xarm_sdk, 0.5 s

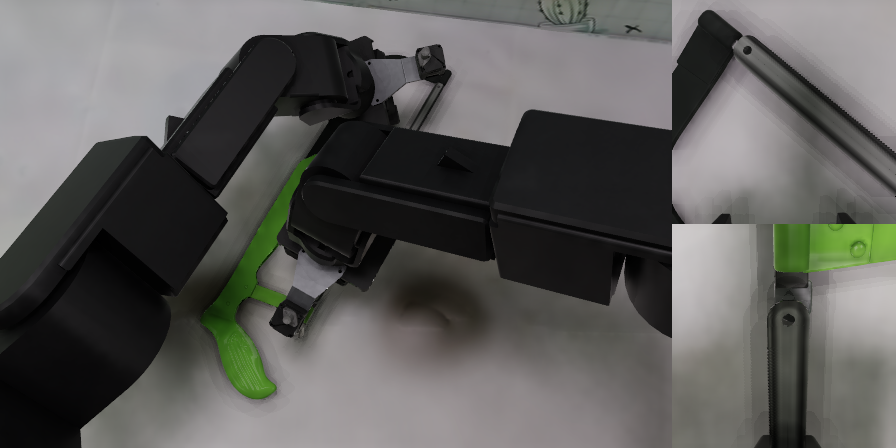R 414 -14 36, -1 1 -100, 49 87 0, 10. L 596 -70 39, 24 -46 -85, -96 -21 -16, 35. Camera 242 -21 781, 27 1 -96, 0 -100 -1
right.set_servo_cartesian([413.6, -13.9, 36.5, 179.9, -0.5, 150.4])
right.set_gripper_position(85)
left.set_servo_cartesian([596.3, -69.6, 38.7, -169.2, -29.8, -83.2])
left.set_gripper_position(296)

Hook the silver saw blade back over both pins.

right.set_servo_cartesian([413.5, -12.4, 30.5, 179.7, -1.1, 150.4])
right.set_gripper_position(0)
left.set_servo_cartesian([596.3, -69.3, 38.4, -169.3, -29.7, -83.2])
left.set_gripper_position(305)
